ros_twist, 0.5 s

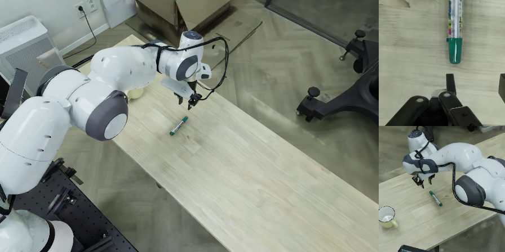R 705 55 81, -17 -2 -99, -7 100 -1, 47. Camera 196 -411 1038, 39 34 -86, 65 -76 0

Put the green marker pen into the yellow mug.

twist: {linear: {x: 0.007, y: -0.028, z: -0.008}, angular: {x: 0.01, y: 0.01, z: -0.03}}
gripper: {position: 0.047}
